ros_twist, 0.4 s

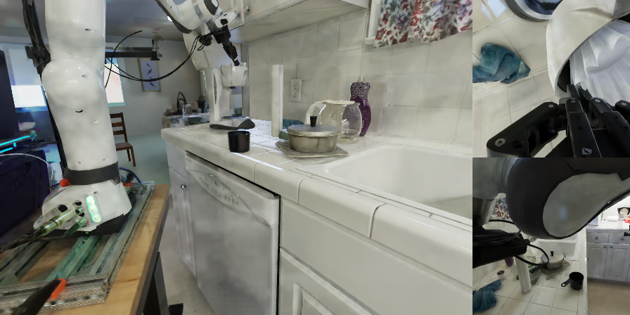R 466 568 321, 48 28 -83, -15 96 24, 2. Camera 285 -617 198, 13 95 -28, 99 -15 -3

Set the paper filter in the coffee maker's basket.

twist: {linear: {x: -0.001, y: 0.000, z: -0.001}, angular: {x: 0.00, y: -0.01, z: 0.00}}
gripper: {position: 0.000}
